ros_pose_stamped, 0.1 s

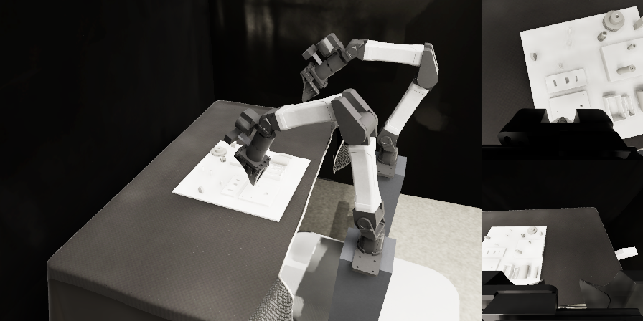R 331 -251 218, 73 0 -68, -1 -100 -1, 74. L 387 164 72, 40 -9 -91, -23 -97 0, 12. Camera 22 1153 819, 33 -78 -53, -92 -39 0
right_pose: {position: {x: 0.3310, y: -0.2507, z: 0.2182}, orientation: {x: -0.917, y: 0.007, z: -0.399, w: 0.003}}
right_gripper: {position: 0.0740}
left_pose: {position: {x: 0.3871, y: 0.1640, z: 0.0724}, orientation: {x: 0.971, y: -0.113, z: 0.208, w: 0.024}}
left_gripper: {position: 0.0115}

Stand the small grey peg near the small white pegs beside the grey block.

right_pose: {position: {x: 0.3309, y: -0.2506, z: 0.2179}, orientation: {x: -0.917, y: 0.007, z: -0.398, w: 0.003}}
left_pose: {position: {x: 0.4145, y: 0.1593, z: 0.0786}, orientation: {x: 0.966, y: -0.109, z: 0.231, w: 0.025}}
left_gripper: {position: 0.0006}
